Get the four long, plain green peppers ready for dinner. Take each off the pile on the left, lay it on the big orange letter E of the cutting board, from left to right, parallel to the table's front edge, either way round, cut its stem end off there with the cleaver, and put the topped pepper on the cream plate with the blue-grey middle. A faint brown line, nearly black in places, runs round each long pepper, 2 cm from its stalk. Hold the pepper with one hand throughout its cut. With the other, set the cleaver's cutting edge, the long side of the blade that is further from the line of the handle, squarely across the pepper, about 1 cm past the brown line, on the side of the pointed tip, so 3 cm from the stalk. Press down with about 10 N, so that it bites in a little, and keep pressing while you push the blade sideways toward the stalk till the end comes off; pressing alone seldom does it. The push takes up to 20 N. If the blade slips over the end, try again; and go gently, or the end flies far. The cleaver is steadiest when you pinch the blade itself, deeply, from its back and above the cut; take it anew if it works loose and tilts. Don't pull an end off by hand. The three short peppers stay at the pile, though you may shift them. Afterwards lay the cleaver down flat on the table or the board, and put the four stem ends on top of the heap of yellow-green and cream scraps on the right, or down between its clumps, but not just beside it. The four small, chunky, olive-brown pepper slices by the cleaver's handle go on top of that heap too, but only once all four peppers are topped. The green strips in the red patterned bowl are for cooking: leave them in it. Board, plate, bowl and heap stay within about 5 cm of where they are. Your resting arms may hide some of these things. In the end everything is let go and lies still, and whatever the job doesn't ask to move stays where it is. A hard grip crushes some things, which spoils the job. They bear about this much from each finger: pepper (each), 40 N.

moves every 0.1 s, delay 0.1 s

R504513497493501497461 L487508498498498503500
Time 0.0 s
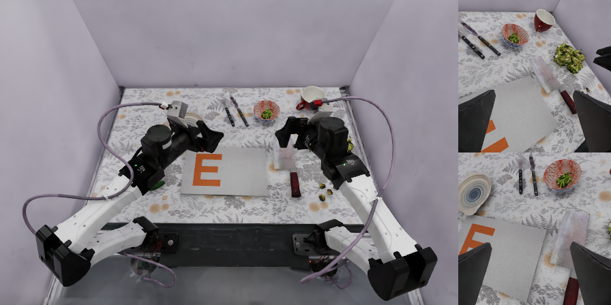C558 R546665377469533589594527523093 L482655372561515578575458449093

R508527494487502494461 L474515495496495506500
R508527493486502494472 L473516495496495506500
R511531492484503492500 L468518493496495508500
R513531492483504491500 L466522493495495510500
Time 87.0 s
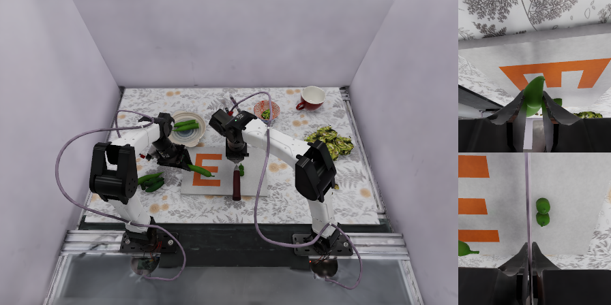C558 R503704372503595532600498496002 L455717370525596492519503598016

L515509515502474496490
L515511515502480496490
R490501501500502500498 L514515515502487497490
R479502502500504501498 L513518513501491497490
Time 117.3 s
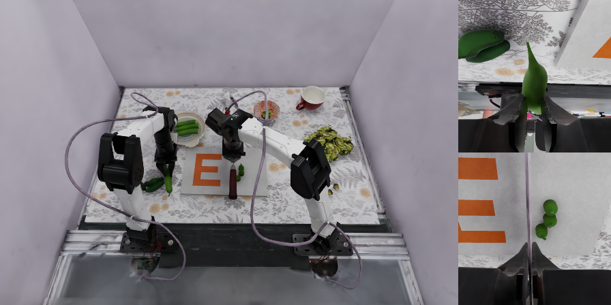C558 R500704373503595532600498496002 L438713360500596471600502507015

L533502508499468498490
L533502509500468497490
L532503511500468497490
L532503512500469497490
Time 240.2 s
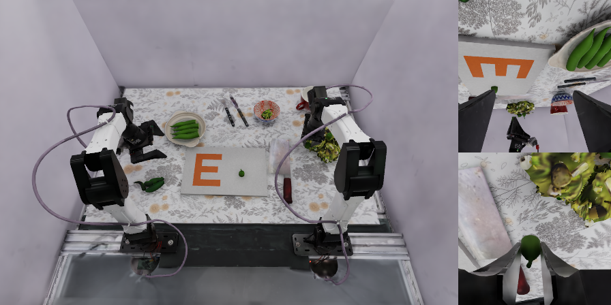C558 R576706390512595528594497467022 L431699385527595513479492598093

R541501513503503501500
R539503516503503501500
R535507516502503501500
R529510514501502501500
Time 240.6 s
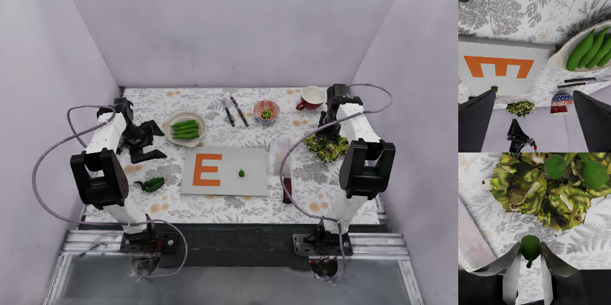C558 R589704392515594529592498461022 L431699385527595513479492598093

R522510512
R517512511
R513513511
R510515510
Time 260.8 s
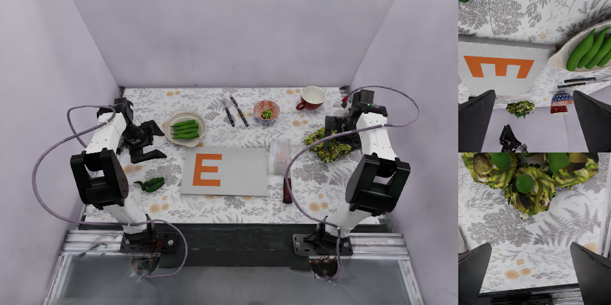C558 R599698379508593535598499482092 L431699385527595513479493598093

R506495460497498501500
R505496460496498501500
R503498472497497501500
R501500477496497502500
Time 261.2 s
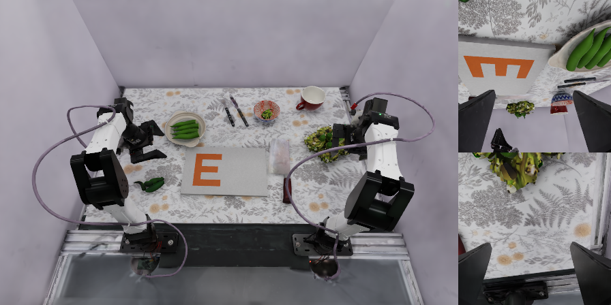C558 R602694368509593536598498481092 L431699385527595513479493598093

R500503479496497502500
R500503478496498503500
R500502480497498502500
R499501483497498502500
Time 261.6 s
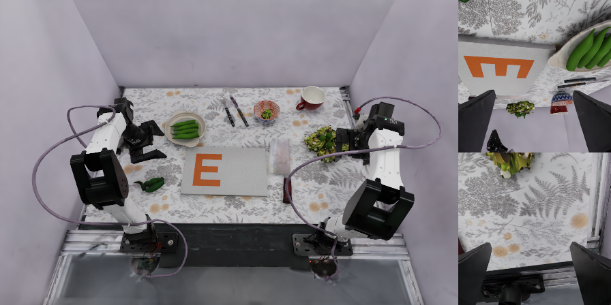C558 R603693363508593535598498482092 L431699385527595513479493598093

R499502486497498502500
R499504486496498503500
R499504486496498503500
R499503486497498502500
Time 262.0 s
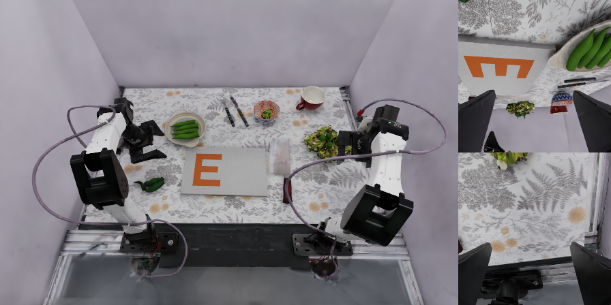C558 R604692360508593535598498482092 L431699385527595513479493598093

R497504489497498502500
R497504492497498502500
R497505495497499502500
R497506496497499503500
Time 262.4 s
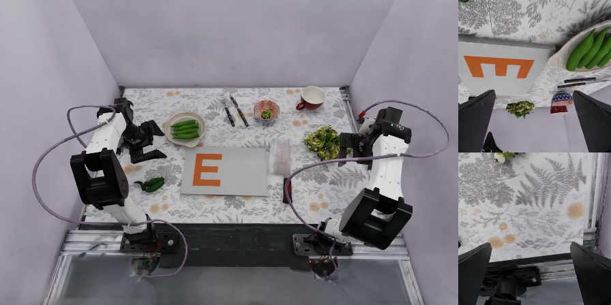C558 R604691357508593535599498483092 L431699385527595513479493598093

R497506496497499503500
R497506496497499503500
R497505497497499502500
R498505498
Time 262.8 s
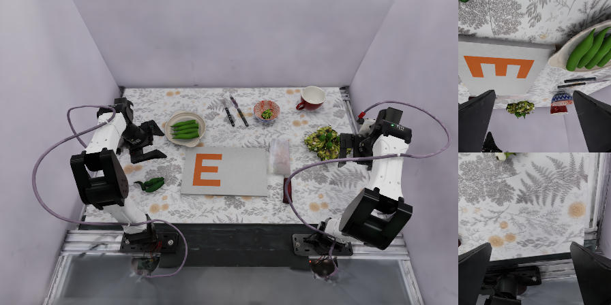C558 R604692357507593535599499483092 L431699385527595513479493598093

R499504499
R500503500
R500502501
hold
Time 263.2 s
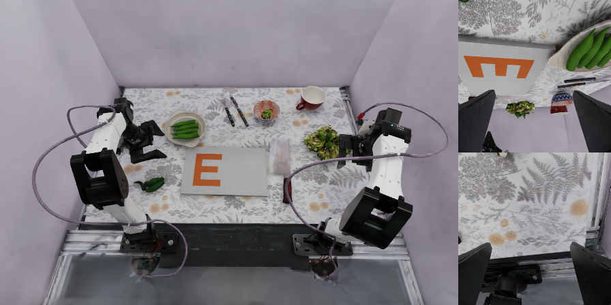C558 R603693356506594533599499484092 L431699385527595513479493598093

hold
hold
hold
hold
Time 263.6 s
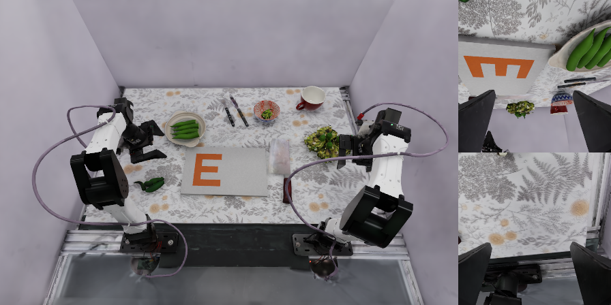C558 R603693356506594533599500484092 L431699385527595513479493598093

hold
hold
hold
hold
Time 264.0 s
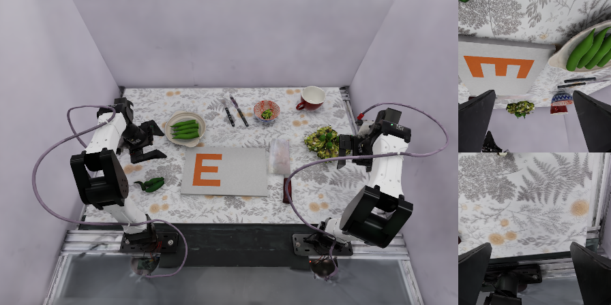C558 R603693356506594533599500484092 L431699385527595513479493598093

hold
hold
hold
hold
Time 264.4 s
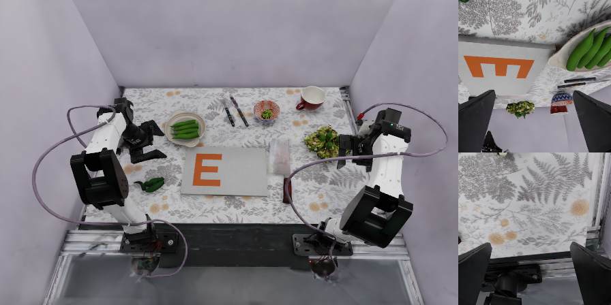C558 R603693356506594533599500484092 L431699385527595513479493598093

hold
hold
hold
hold
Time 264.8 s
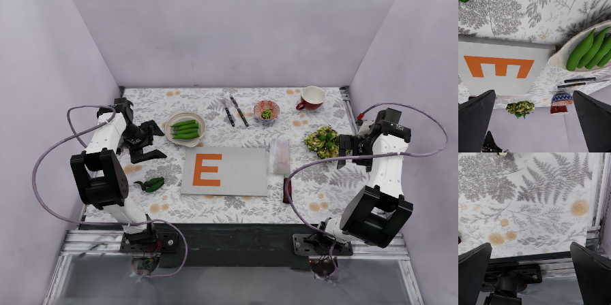C558 R603693356506594533599500484092 L431699385527595513479493598093

done
